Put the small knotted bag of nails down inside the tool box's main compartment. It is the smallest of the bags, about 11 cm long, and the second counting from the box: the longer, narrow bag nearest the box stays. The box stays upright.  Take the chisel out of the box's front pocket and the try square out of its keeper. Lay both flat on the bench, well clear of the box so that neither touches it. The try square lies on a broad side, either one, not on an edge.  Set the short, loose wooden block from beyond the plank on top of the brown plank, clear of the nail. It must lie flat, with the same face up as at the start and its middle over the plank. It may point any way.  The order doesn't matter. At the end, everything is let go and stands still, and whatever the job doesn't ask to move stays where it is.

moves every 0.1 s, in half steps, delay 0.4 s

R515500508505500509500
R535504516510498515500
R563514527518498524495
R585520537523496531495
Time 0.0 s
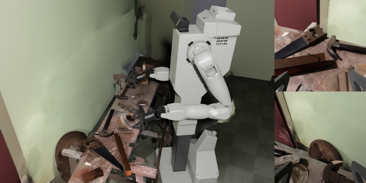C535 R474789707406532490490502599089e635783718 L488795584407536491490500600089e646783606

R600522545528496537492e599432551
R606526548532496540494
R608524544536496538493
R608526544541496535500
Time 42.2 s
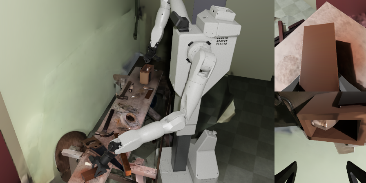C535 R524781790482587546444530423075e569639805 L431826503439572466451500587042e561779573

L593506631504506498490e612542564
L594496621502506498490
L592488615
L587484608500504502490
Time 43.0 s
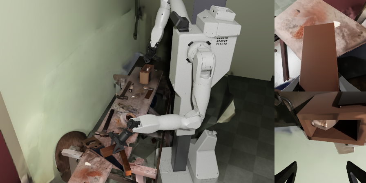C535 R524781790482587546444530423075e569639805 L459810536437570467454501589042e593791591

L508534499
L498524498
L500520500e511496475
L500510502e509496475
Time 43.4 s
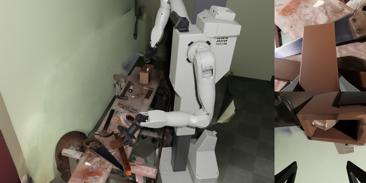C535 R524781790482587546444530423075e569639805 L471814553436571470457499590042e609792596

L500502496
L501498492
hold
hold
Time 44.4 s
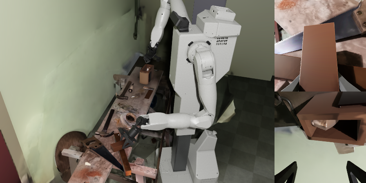C535 R524781790482587546444530423075e569639805 L471819553436571469457500590042e611791592

hold
hold
L515484508
L531468515
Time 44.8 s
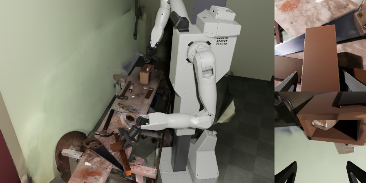C535 R524781790482587546444530423075e569639805 L471819552436570469456500590064e612791592

L544446521
L549440527e542494499
L536446522e532494485
L521456510
L510480499
L504496500e503498486
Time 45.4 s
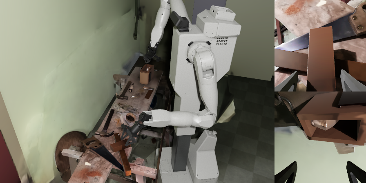C535 R524781790482587546444530423075e569639805 L476810555436569468456500590064e615791593

Le501498488
L502502496
hold
hold
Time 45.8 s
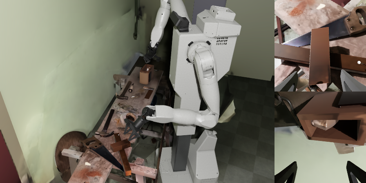C535 R524781790482587546444530423075e569639805 L480803557435569469456499590064e619791592

hold
hold
hold
hold
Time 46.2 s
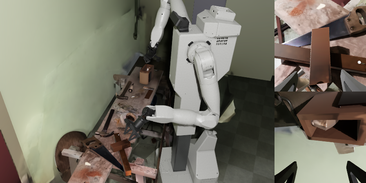C535 R524781790482587546444530423075e569639805 L480803557435570469456499590064e619790591

hold
hold
hold
hold
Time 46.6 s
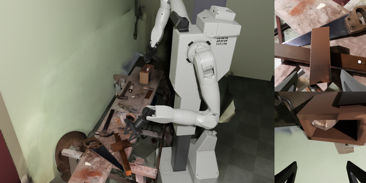C535 R524781790482587546444530423075e569639805 L481803557436570469456500590064e619790591

hold
hold
hold
hold
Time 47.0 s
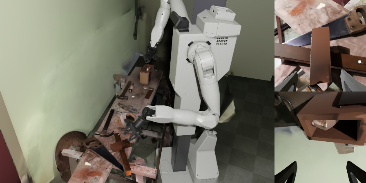C535 R524781790482587546444530423075e569639805 L481803557436570469456500590064e620790591

hold
hold
hold
hold
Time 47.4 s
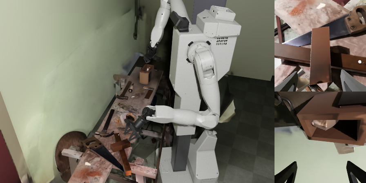C535 R524781790482587546444530423075e569639805 L481803557436570469456500590064e620790591

done
